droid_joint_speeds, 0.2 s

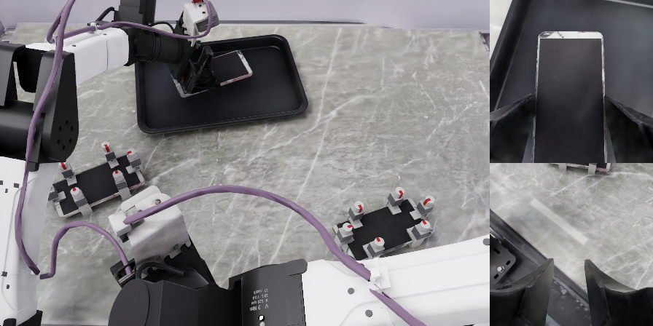R joints 91 94 65 -16 43 33, 92 111 163, 67 54 -51, 63 -78 0, 37. L joints -12 143 113 -14 45 36, 570 75 54, 35 -80 -49, -92 -39 -3, 75. Camera -116 2 711, 57 0 -82, 0 -100 0

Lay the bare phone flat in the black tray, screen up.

[0.00, 0.00, 0.00, 0.00, 0.00, 0.00, 0.58, 0.00, 0.04, -0.01, 0.02, 0.00, 0.00, 0.31]
